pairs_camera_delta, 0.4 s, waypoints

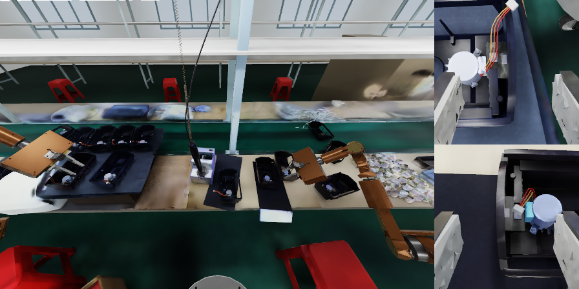R 347 148 696, -66 48 57, 6 -72 69, 34. L -576 99 563, 58 61 54, -13 72 -68, 33. Base. Camera 741, 0 -73 -69

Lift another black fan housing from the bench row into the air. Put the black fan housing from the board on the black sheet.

R: position x=-45 y=+62 z=+61 rotation rx=-0.8 ry=+0.1 rz=+0.7 grip=+1 | L: position x=+44 y=+70 z=+62 rotation rx=+1.1 ry=-0.6 rz=-3.2 grip=+1
